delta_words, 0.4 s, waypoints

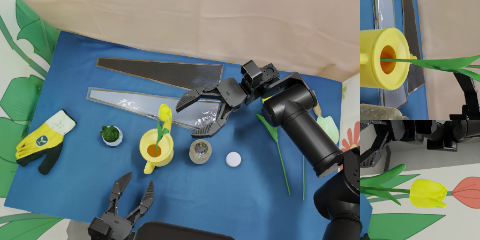R 11 809 221, -86 7 -50, -50 10 86, 78. L -110 884 77, 36 38 85, 92 0 -39, 56. Camera 1011, 0 96 27, 100 0 0

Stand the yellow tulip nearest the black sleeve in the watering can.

done
